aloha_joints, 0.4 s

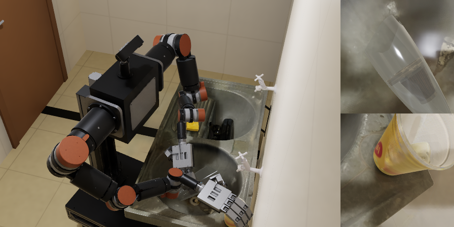R joints 145 -101 6 44 -41 -68 -62, 694 -158 111, 16 24 -96, -74 67 5, 109, tips -101 -44 147, -144 -175 141, -114 -189 139, -86 -207 137. L joints -109 -101 -40 90 -14 -53 -143, 386 21 -2, 21 57 -79, 81 -55 -18, 105, tips -102 47 144, -136 173 142, -105 186 141, -74 198 139. Torso joints 511. Base. Head 0 43. Camera 970 -1258 1720, -34 64 -69, 88 47 0
[-1.906, -1.759, -0.697, 1.571, -0.242, -0.920, -2.496, 0.73, -0.102, 0.047, 0.144, -0.136, 0.173, 0.142, -0.105, 0.186, 0.141, -0.074, 0.198, 0.139, 2.532, -1.766, 0.105, 0.775, -0.721, -1.193, -1.077, 0.77, -0.101, -0.044, 0.147, -0.144, -0.175, 0.141, -0.114, -0.189, 0.139, -0.086, -0.207, 0.137, 0.511, 0.000, 0.000, 0.000, 0.000, 0.750]

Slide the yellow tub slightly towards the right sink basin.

[-1.906, -1.759, -0.697, 1.571, -0.242, -0.920, -2.496, 0.75, -0.102, 0.048, 0.144, -0.136, 0.172, 0.142, -0.105, 0.185, 0.141, -0.074, 0.198, 0.139, 2.527, -1.772, 0.094, 0.751, -0.725, -1.185, -1.056, 0.77, -0.101, -0.043, 0.147, -0.144, -0.175, 0.141, -0.114, -0.189, 0.139, -0.086, -0.207, 0.137, 0.511, 0.000, 0.000, 0.000, 0.000, 0.750]
